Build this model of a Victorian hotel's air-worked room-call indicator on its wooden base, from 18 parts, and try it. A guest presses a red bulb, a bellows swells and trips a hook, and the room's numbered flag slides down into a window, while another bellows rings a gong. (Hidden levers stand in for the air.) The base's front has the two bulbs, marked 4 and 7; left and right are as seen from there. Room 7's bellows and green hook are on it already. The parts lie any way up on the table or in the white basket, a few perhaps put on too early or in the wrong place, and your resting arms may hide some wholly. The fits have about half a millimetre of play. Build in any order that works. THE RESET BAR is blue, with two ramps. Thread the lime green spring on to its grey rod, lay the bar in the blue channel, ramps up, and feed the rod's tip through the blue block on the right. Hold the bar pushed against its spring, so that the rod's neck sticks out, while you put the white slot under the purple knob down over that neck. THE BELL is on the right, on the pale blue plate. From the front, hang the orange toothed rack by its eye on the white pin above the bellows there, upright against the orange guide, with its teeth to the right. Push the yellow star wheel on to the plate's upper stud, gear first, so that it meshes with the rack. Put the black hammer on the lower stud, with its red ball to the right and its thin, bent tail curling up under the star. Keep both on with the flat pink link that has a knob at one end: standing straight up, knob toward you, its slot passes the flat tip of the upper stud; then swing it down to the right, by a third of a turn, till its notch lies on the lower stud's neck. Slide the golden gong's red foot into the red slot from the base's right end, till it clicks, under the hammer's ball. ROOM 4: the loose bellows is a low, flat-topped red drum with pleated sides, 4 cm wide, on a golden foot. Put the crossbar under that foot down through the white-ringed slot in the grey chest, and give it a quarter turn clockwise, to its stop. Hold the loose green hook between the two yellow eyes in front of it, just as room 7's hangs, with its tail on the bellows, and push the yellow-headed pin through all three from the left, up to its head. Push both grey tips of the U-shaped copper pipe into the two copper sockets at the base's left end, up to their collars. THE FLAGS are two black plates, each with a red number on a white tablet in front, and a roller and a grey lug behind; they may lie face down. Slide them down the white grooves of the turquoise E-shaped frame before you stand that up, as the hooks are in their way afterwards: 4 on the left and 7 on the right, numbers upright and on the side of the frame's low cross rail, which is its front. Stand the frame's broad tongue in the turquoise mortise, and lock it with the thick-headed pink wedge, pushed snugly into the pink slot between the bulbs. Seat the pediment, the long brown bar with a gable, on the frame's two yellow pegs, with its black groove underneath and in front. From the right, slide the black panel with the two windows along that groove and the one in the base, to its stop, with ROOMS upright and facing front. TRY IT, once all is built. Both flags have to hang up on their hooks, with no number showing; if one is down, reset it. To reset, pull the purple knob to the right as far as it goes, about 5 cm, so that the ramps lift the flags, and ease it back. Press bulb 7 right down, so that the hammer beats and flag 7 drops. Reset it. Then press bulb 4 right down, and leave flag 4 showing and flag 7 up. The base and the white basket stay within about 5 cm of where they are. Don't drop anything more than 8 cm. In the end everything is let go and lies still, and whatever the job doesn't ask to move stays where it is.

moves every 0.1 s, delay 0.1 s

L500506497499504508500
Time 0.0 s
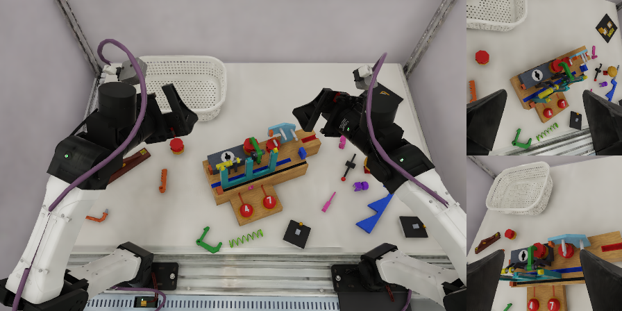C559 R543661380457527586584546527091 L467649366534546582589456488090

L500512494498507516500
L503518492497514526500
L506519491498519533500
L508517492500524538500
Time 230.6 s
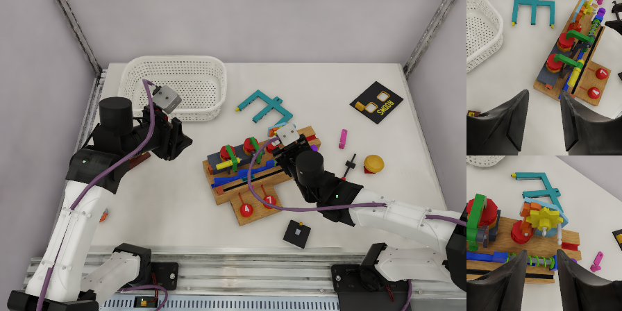C559 R538696375476530592585460535043 L470667367564542564573493432037

R574548505464502469518
R578546512459503474528
R576547506454501479517
R574542492450498489524
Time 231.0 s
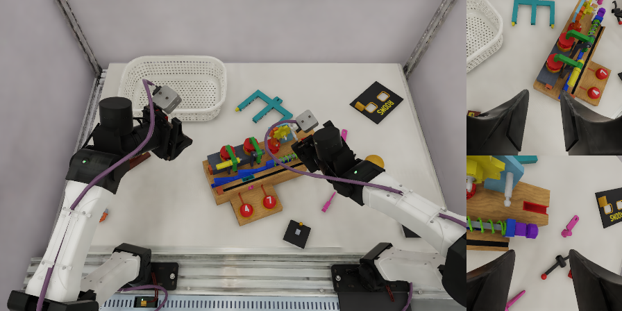C559 R563705383497562579579453539076 L470667367564542564573493432037

R573534483449498497514
R572522476451500507509
R568514472453502515500
R560521479464504517500
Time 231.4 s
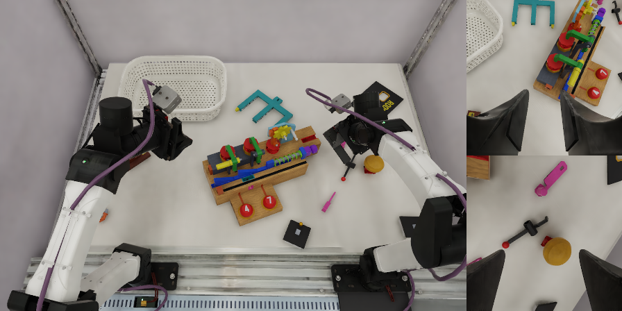C559 R591709386503588548585472546089 L470667367564542564573493432037

R552528487474505518500
R524539482480502514500
R502540480484498511500
R489526481490496507500
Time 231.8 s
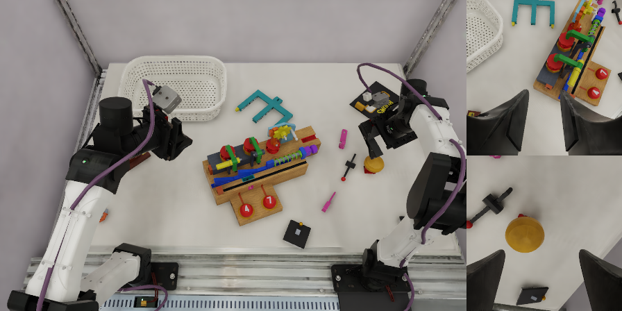C559 R608718385496595530591492540089 L470667367564542564573493432037

R485516483493495506500
R487513484493496504500
R488511485494496504500
R489511485494497503500
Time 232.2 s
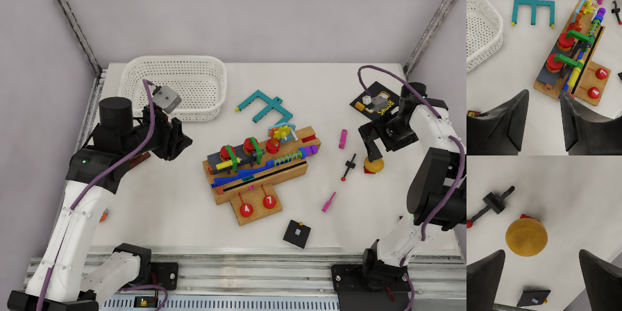C559 R607719384493596529591494541089 L470667367564542564573493432037

R489511485494497503500
R490510486494497503500
R493506490496498502500
R496503492497499502500
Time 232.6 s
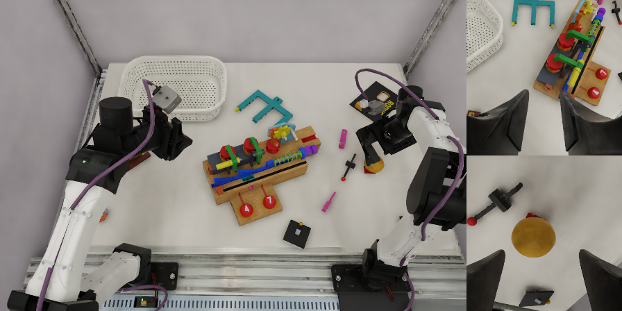C559 R605722382491596525590497544089 L470667367564542564573493432037

R498501494
R499500496
R500500498
hold
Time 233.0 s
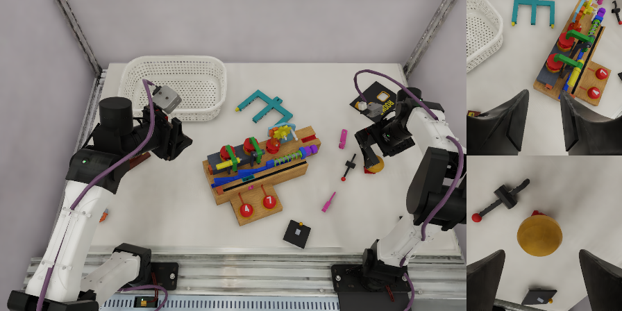C559 R604722381489597523590499544089 L470667367564542564573493432037

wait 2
R499507505501500499500
R497515509503499499500
R496521509
R496524510502499499500
